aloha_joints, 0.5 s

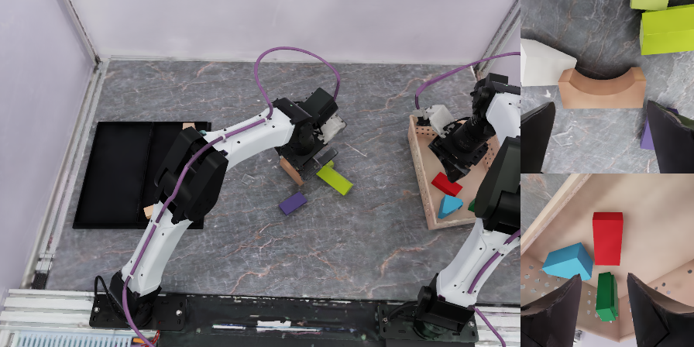R joints -15 109 84 -63 -9 -63, 334 -399 86, 8 14 -99, 75 -66 -3, 43. L joints -45 132 109 -48 -4 5, 361 -29 50, 28 -19 -94, -74 -66 -9, 83. Camera -184 24 955, 50 3 -87, 4 -100 -1
[-0.777, 2.299, 1.901, -0.844, -0.066, 0.092, 0.99, -0.265, 1.902, 1.474, -1.102, -0.150, -1.106, 0.51]

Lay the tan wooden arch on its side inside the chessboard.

[-0.778, 2.291, 1.898, -0.841, -0.062, 0.095, 1.00, -0.265, 1.864, 1.506, -1.126, -0.148, -1.097, 0.52]
